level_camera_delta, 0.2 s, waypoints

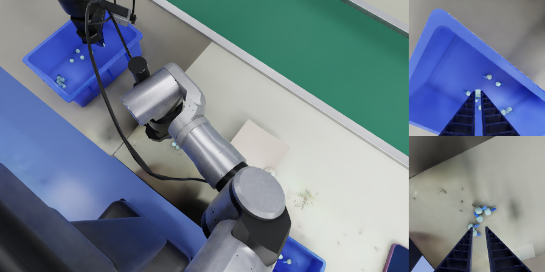R -85 729 223, -5 100 7, 84 0 54, 22. L -300 666 485, 1 100 0, -5 0 -100, 11. Camera 772, 0 96 28, 100 0 0

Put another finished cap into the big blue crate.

R501511501500500500501 L500522500500500500493
